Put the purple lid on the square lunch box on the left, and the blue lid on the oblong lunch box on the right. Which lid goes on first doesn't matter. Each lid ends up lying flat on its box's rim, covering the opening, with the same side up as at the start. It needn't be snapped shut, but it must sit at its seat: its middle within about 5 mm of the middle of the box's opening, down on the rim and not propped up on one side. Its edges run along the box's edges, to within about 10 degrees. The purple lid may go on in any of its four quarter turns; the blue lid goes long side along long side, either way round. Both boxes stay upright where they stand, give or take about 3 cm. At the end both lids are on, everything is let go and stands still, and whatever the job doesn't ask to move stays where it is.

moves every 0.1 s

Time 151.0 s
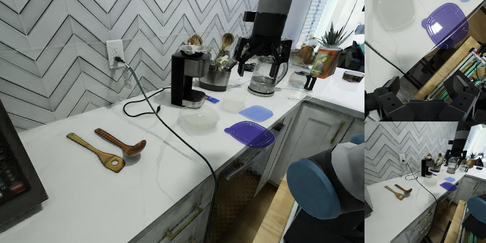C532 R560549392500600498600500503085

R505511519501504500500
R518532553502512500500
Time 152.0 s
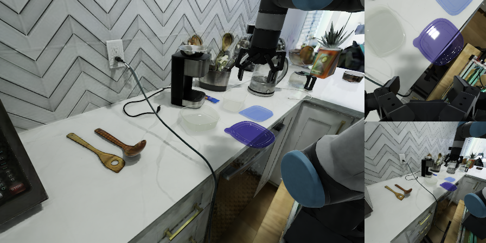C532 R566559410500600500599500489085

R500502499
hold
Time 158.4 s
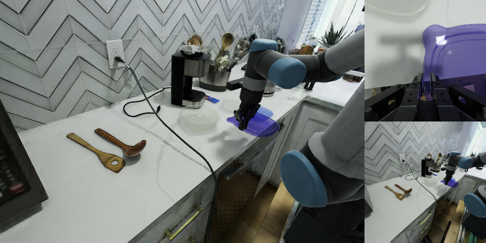C532 R566604409500600500580500561012

R500480501
R500478501
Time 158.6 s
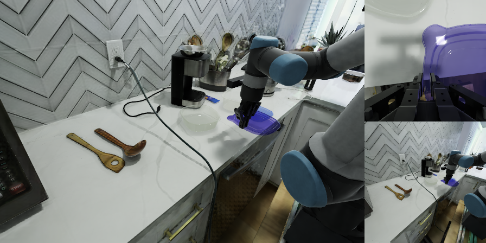C532 R566601409500600500580500561012

R500482501
R500487501
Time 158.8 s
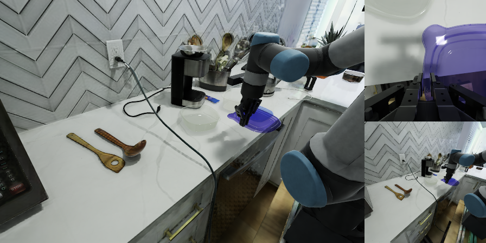C532 R566599409500600500580500561012

R500492501
R500495501
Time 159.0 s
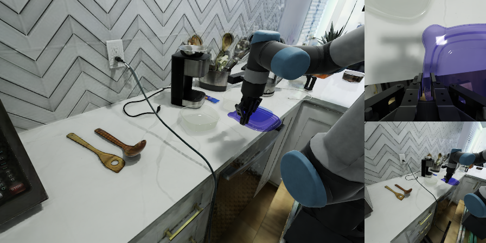C532 R566598409500600500580500561012

R500497501
hold
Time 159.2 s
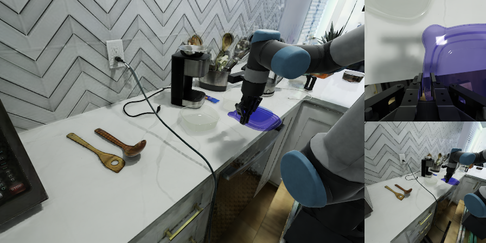C532 R566597409500600500580500561012

hold
hold
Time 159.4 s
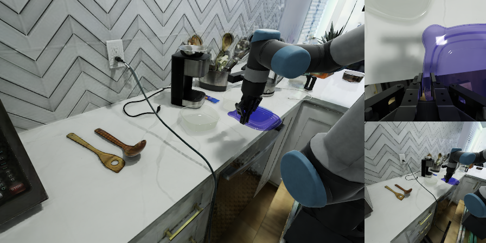C532 R566597409500600500580500561012

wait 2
R496500503500501500490
R483498511500504500490
R464495523500507500490
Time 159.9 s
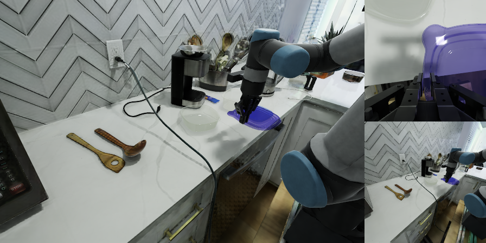C532 R565597410500600500580500560012

R441494534500511500490
R418495542500514500490
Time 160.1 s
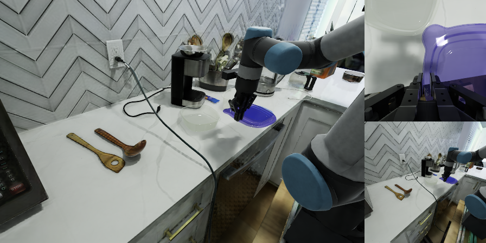C532 R559596414500600500583500556012

R398499544500516500490
R384505540500517500490
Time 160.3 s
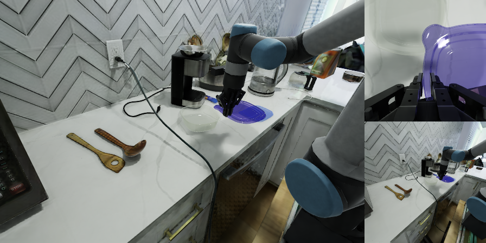C532 R548595420500600500586500551012

R380512532500517500490
R389515522500515500490
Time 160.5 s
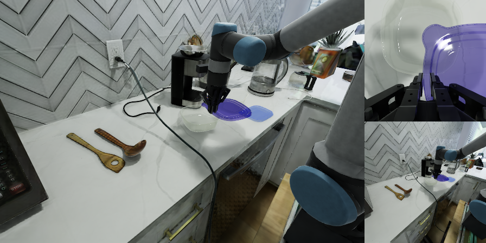C532 R534596424500600500589500545012

R411515513500512500490
R439512506500508500490
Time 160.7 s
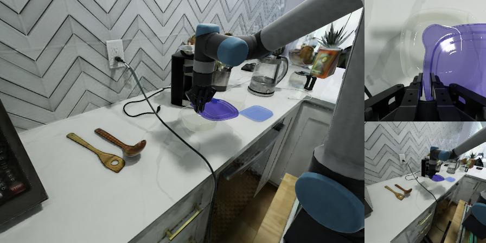C532 R522598427500600500592500540011

R463509502500505500490
R480506500
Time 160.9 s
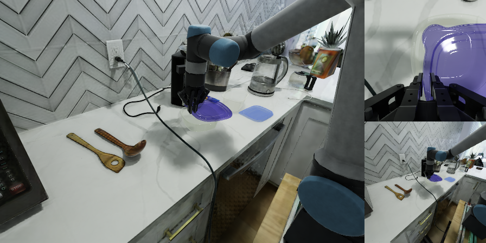C532 R517599427500600500593500537011

R490504500
R495503499
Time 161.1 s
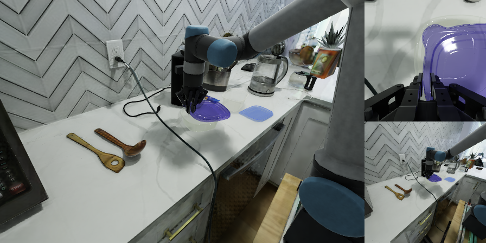C532 R516599427500600500593500537011

R497502499
R498502499
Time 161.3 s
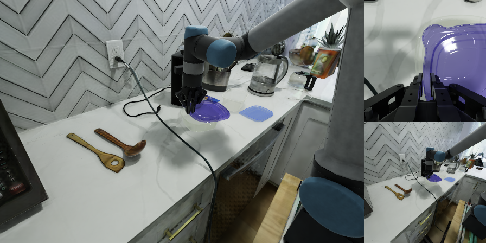C532 R515599427500600500593500536011

hold
hold
